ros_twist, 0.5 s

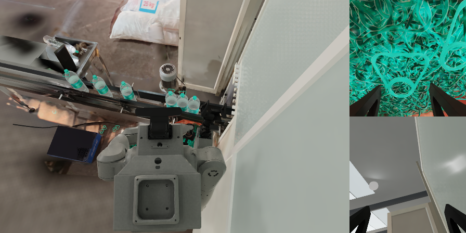R 291 -278 705, 30 -17 94, -6 -99 -16, 89. L 362 -183 43, 4 -1 -100, 34 94 0, 58. Camera -189 -46 1488, 47 -2 -89, -2 -100 1

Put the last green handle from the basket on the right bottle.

right_twist: {linear: {x: 0.000, y: 0.000, z: 0.000}, angular: {x: 0.00, y: 0.00, z: 0.00}}
right_gripper: {position: 0.089}
left_twist: {linear: {x: -0.001, y: -0.001, z: -0.020}, angular: {x: 0.00, y: 0.00, z: 0.00}}
left_gripper: {position: 0.059}
